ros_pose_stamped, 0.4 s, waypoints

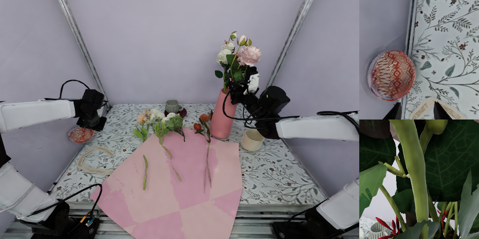R 457 -215 326, 90 36 26, 36 -93 4, 26. L 391 451 132, 46 45 -77, 10 -88 -46, 36. Camera -91 8 579, 77 2 -64, 2 -100 -1
right_pose: {position: {x: 0.4573, y: -0.2146, z: 0.3260}, orientation: {x: -0.596, y: -0.127, z: -0.782, w: 0.135}}
right_gripper: {position: 0.0260}
left_pose: {position: {x: 0.3912, y: 0.4514, z: 0.1319}, orientation: {x: -0.940, y: 0.011, z: -0.240, w: 0.242}}
left_gripper: {position: 0.0361}

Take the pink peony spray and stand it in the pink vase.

right_pose: {position: {x: 0.4563, y: -0.2172, z: 0.3143}, orientation: {x: -0.601, y: -0.126, z: -0.778, w: 0.133}}
right_gripper: {position: 0.0000}
left_pose: {position: {x: 0.3833, y: 0.4620, z: 0.1222}, orientation: {x: -0.942, y: -0.003, z: -0.211, w: 0.261}}
left_gripper: {position: 0.0353}
